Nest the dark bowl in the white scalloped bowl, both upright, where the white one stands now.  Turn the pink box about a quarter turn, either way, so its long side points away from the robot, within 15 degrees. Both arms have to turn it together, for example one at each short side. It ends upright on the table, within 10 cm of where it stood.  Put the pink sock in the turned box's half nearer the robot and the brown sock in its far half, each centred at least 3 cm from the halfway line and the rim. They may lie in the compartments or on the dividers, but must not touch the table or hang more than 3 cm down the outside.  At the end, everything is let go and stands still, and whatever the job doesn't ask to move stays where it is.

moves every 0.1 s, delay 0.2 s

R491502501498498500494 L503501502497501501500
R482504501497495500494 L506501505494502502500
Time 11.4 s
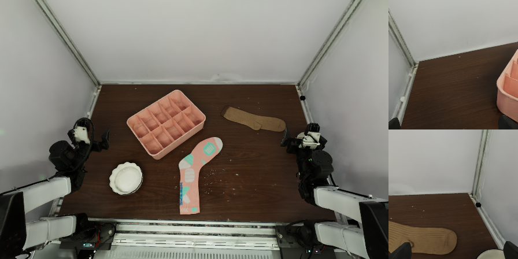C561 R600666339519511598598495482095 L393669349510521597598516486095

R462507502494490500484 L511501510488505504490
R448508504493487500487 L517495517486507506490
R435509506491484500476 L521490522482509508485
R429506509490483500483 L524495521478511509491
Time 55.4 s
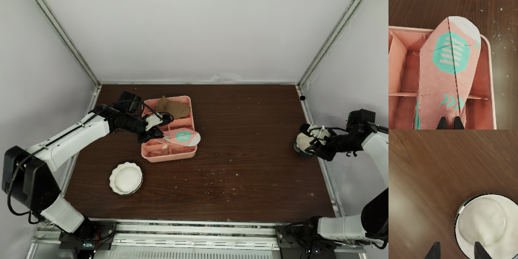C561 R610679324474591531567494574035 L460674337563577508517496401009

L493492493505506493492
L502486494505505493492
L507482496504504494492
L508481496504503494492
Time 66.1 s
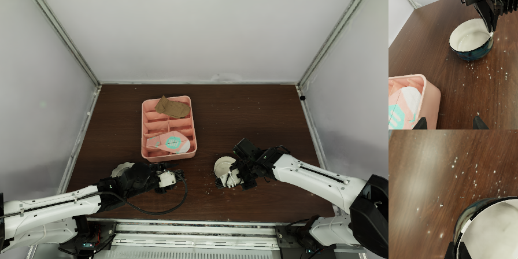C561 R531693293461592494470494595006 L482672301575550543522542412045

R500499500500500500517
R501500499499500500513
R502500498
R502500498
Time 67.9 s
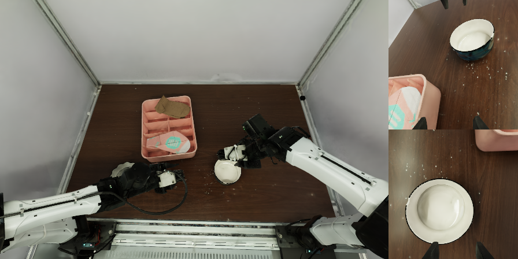C561 R535674312462592512501487599040 L482672301575550542522542412045

R505490558510525503500 L546511498486500508500
R505492556510525503500 L544516497484499510500
R504492558510525504500 L536520496484497511500
R505495566511529505500 L529521496485497512496
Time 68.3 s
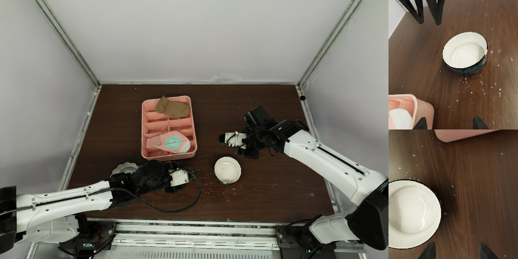C561 R537674325466591525523482596045 L497670300576555535517536408045

R507497574513533506500 L529521496485497512500
R507497570513531506500 L530521496486497512495
R506495562513528506500 L530522495486497513500
R504490545511519505500 L528523493486497513500
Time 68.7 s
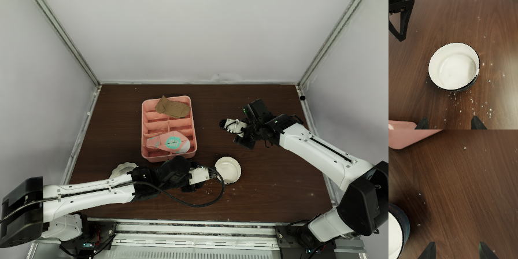C561 R539677340472588538547478586045 L509671299571564529515527405041

R502486533510513504500 L527523493486497513500
R501486524508508503500 L532524492485496515500
R501487521507506502500 L538525491484496517500
R501488519506505501500 L534525491485497516500
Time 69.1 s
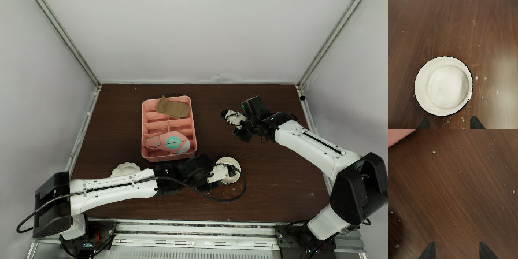C561 R540677346475586545558476578045 L522673297566572524514520403040

R501489518506504501500 L523528489486497516500
R502491515505503501500 L501528490488497515500
R502496509503502500500 L492524494491497512500
R501499504 L488521495493498509500
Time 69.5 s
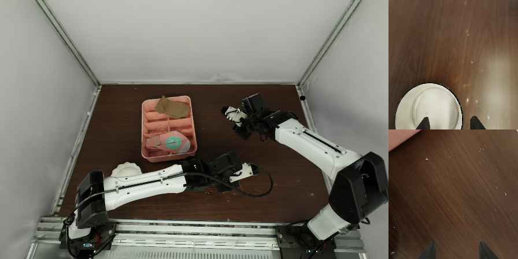C561 R540675350475584549560474575045 L536675296559579518514512402040

L490517497495499507500
L494514498496499505500
L495513499497499504500
L497512500497499503500
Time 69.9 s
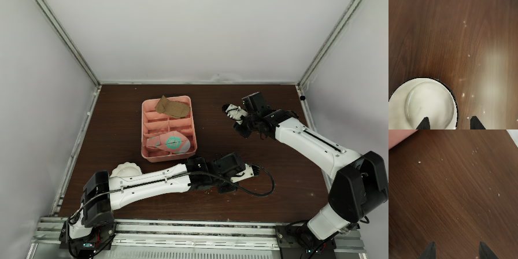C561 R541675351476583550561472574045 L533677294555582515514509401040

L498510500498499503500
L498506501
L499501502
L500498502
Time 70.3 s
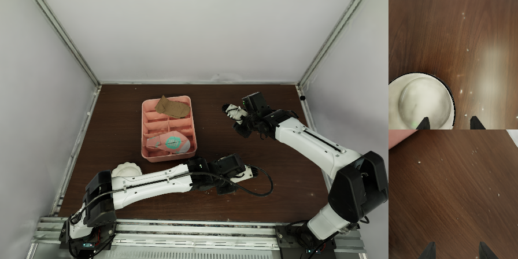C561 R541674351476583551561472574045 L533681294552585514514507401040

L501497502
L501497502
L500498501
hold
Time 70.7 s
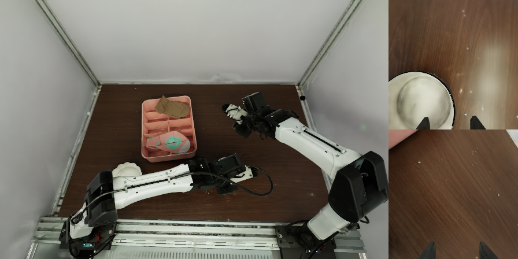C561 R541674352476583551561472574045 L533680294552585514514507401040

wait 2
L501507501
L502515501
L503527501
L505539502
L504546501
L504544502
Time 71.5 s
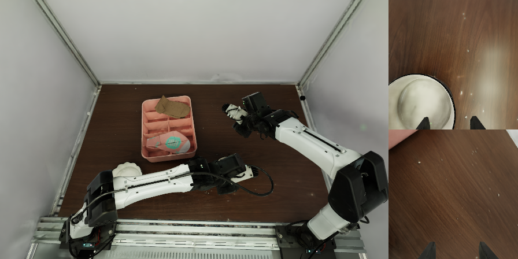C561 R541674352476583551561472574045 L533683294553584514514508401040

L503529501501500499495
L503515502501500498495
L503507501501500498490
L502505501501500498490
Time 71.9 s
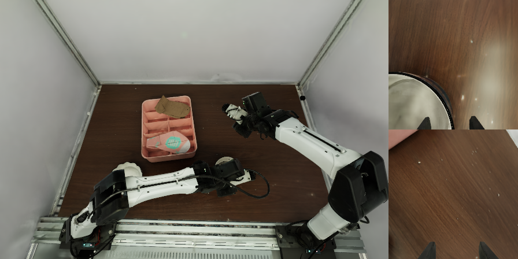C561 R541674352476583551561472574045 L534693294551585513514507401036

L501506500501500499490
L500506501501500499490
L499506501500500500490
L499504501500500500490
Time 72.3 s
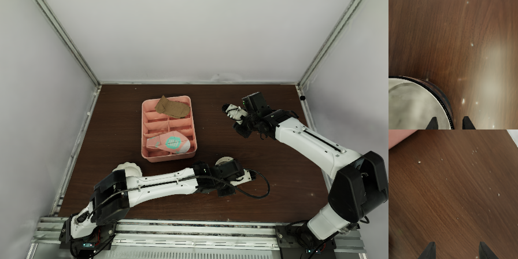C561 R541675351476583550561472574045 L534693294552584514514508401021

L500501500500500500491
L499502500500500500493
L499502499500500501495
L498502499500500501495
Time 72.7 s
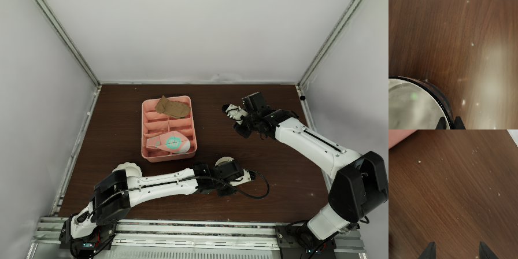C561 R541675351476583550561472574045 L535694294553584514514508401007

L498502499500500501495
L497502500500500501495
L497495499500500501505
L497488499
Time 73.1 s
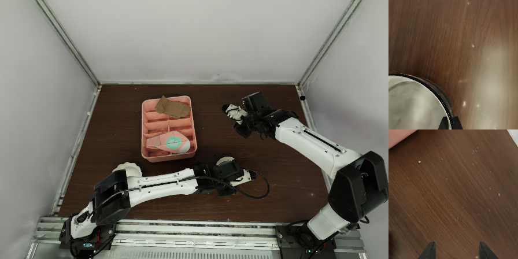C561 R541675351476583550561472574045 L535693294553583514514508401006

L497475499
L497462499
L497456499
L499451500
L502455502501500497500
L506458503502500495500
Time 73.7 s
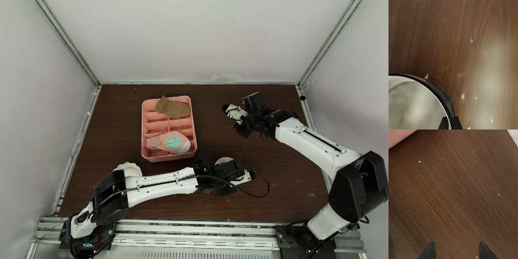C561 R541675351476583550561472574045 L532691294548587513514507401006

L508461503502500494500
L509463503503500493500
L510463504503500492500
L511464504503500492500
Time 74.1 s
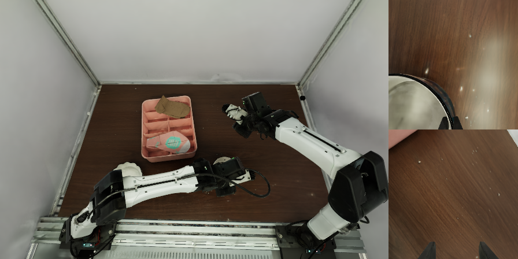C561 R541675351476583550561472574045 L531690293546588512514506401006

L510466505503500492500
L508470503503500493500
L504479502502500495500
L502486501501500497500
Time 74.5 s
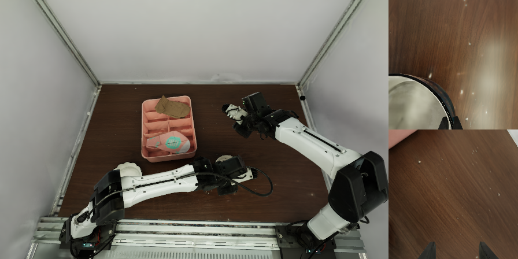C561 R541675351476583550561472574045 L534685294549586513514507401006

L501493501
hold
L500502500
L500502500
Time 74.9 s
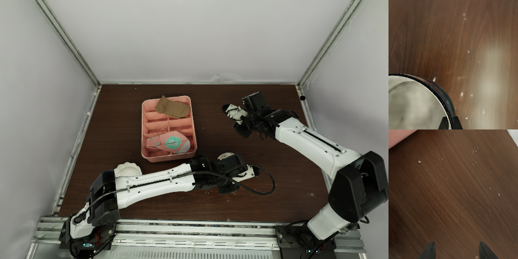C561 R541675351476583550561472574045 L534680294552584514514508401006

L500502500
L500502500
L500502500
hold
L500502500
L500502500
L500502500
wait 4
L492500494500497500500
L484499488500493500500
L467496476500486500500
L455491465501481500500
L446484460503475498500
L441480462504470496500
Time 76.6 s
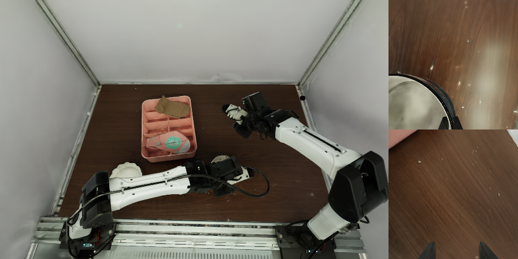C561 R541675351476583550561472574045 L524681289547587516522506403006

L443484476504469496500
L445491489504469498500
L452499501504472500500
L453507505504476503500
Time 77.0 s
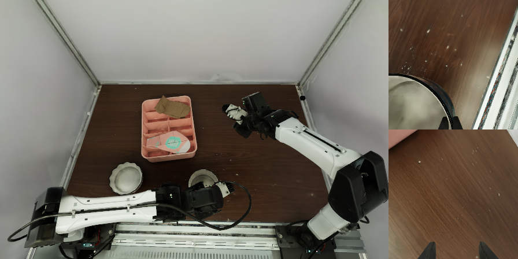C561 R541675351476583550561472574045 L508672276547584527543504410006

L442511505503475505500
L430510505503473506500
L426509507503473506500
L428508510504473506500
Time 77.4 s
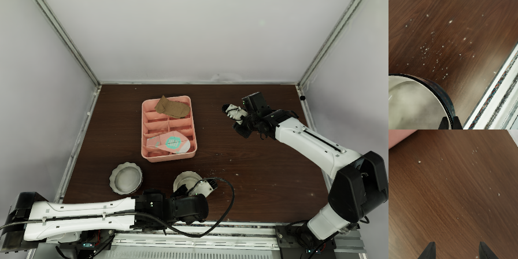C561 R541675351476583550561472574045 L495670277542583536562502421006

L438512513504476507500
L443517515504479509500
L437519520504478510500
L428519526504475510500
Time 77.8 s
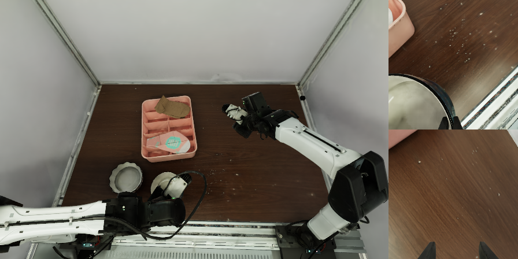C561 R541675351476583550561472574045 L480667278536583542577500436006

L420517535504472510500
L419515540504470510500
L423517541504472511500
L427519539503474512500
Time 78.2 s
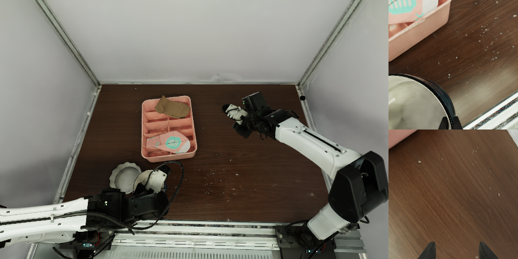C561 R541675351476583550561472574045 L463668287526583548589498455006

L435522531502481513500
L441522525501486513500
L451526517501493512500
L458530513501498512500
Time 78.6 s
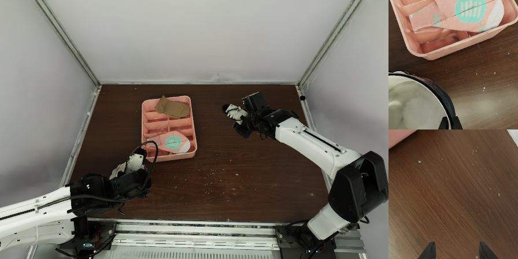C561 R541675351476583550561472574045 L447669298514583554597498478006

L472540507500501511500
L483547503500502510500
L492549501499502508500
L494549501499502507500
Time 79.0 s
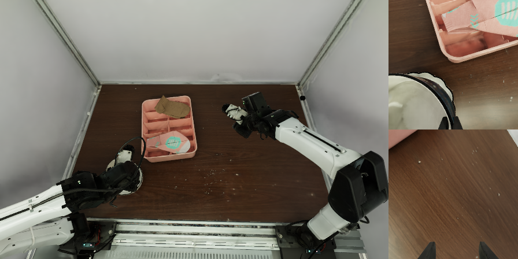C561 R541675351476583550561472574045 L438675302509583555598503481006

L495544501499501507500
L494541501500501507500
L493531501500500507500
L491524500499500507500
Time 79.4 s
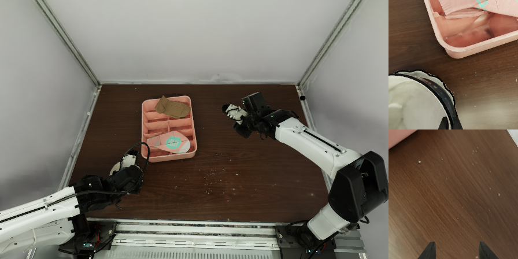C561 R541675351476583550561472574045 L439684302509583555598503480006

L490519499499500507500
L489519498499500508500
L488519498498500508500
L488519497498500508500
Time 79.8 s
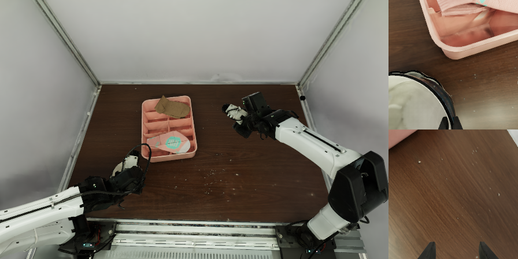C561 R541675351476583550561472574045 L439686303510582556598502480006

L488518497498500508500
L489515496498500507500
L493505499500500504500
L498497502
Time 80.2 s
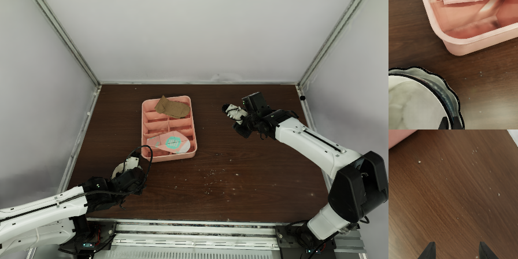C561 R541675351476583550561472574045 L437691301505584553598507479006

L499496502
L499496502
L499496502
L499496502
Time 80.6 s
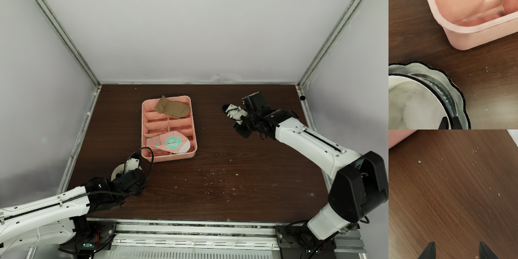C561 R541675351476583550561472574045 L437691301504584553597508479006

L500497501
L500497501
hold
hold
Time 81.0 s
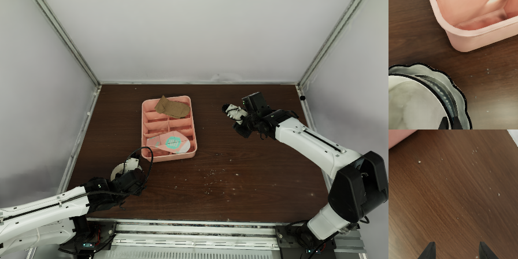C561 R541675351476583550561472574045 L436691302504584555597509479006

hold
hold
hold
L500500500499500500517
L500500500499500500517
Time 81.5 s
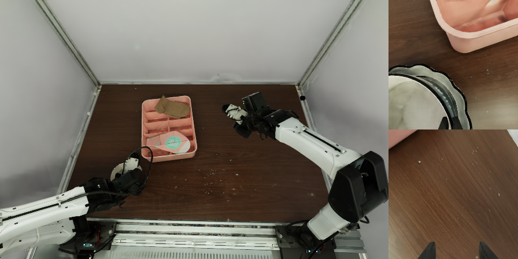C561 R541675351476583550561472574045 L436691302504583555597509479006

L501500499499500500512
hold
hold
hold
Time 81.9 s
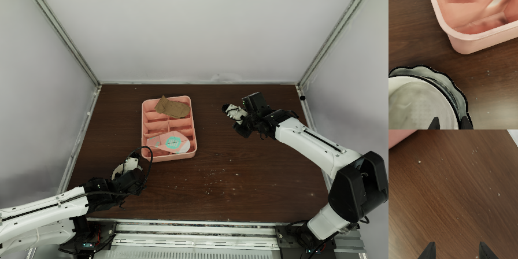C561 R541675351476583550561472574045 L436690302504583556598509480022

L501492498499500500506
L501484497499500500506
L500471497498500500512
L498463496498500499508
L492469502497497498509
L485480506494495497500
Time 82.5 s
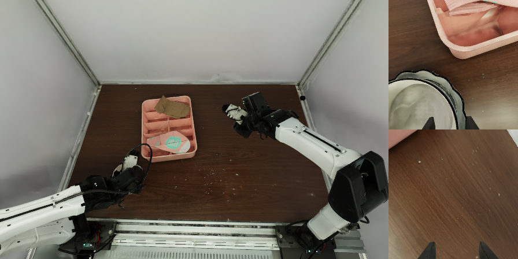C561 R541675351476583550561472574045 L438682304506582557598507480035

L478494515491492494505
L478500521490492491500
L484501522492494488500
L492499521494497487500
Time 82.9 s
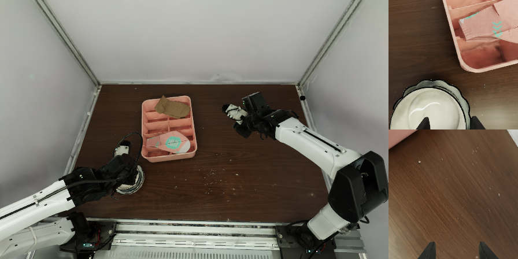C561 R541675351476583550561472574045 L430676310502584555600503492041

L498497522497499486505
L501495524499499485505
L499495530501498484500
L497495534502497483500
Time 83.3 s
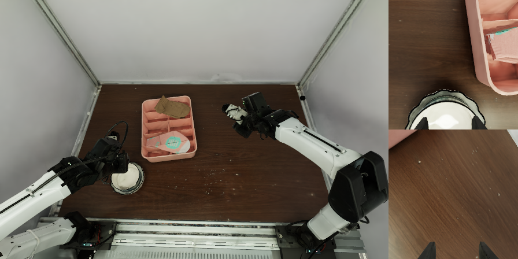C561 R541675351476583550561472574045 L423675317504586551600493502045

L497495534503498483500
L500494533504499484500
L508494523504502487500
L513495515504504491500
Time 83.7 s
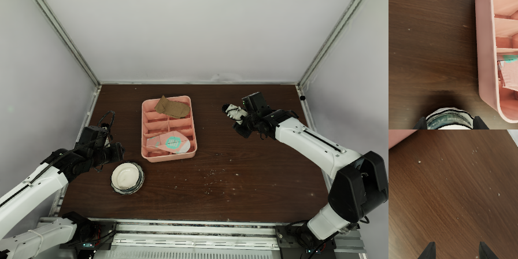C561 R541675351476583550561472574045 L417675325509585552598483512045

L515495509503505493500
L513497507502505494500
L512497506502504495500
L511498506502504495500
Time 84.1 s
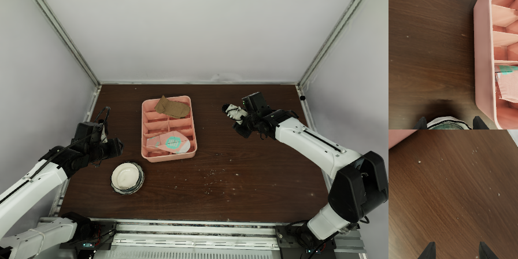C561 R541675351476583550561472574045 L418674328512584553597478512045

L509498505502503496500
L506498504501502497500
L504499502
hold
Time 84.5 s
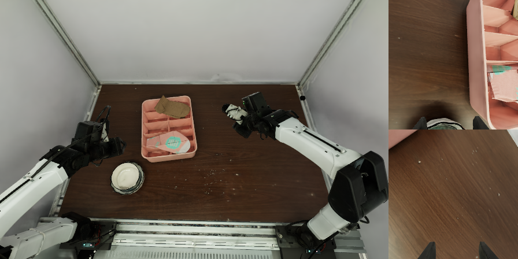C561 R541675351476583550561472574045 L420674329517583554596474509045

hold
hold
hold
hold
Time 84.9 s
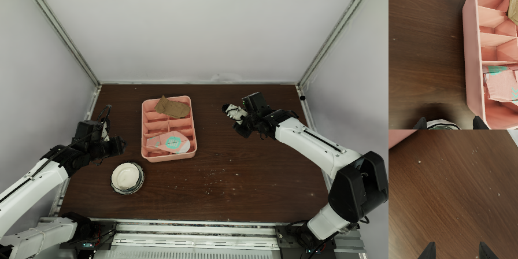C561 R541675351476583550561472574045 L421673329518582554596473509045

hold
hold
hold
hold
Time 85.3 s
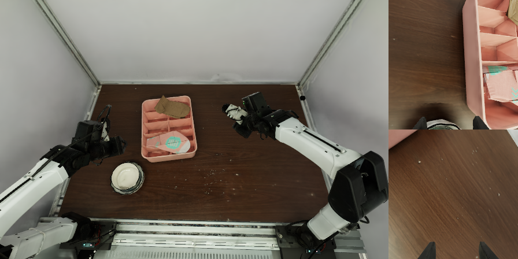C561 R541675351476583550561472574045 L421673329518582554596473509045

hold
hold
hold
hold
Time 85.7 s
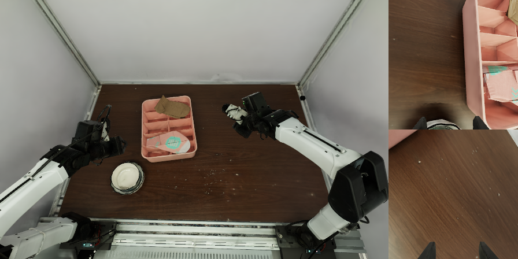C561 R541675351476583550561472574045 L421673329518582554596473509045

hold
hold
hold
hold
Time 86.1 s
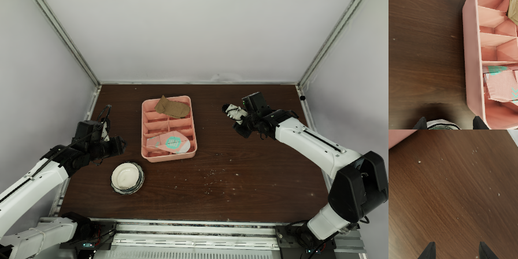C561 R541675351476583550561472574045 L421673329518582554596473509045

done
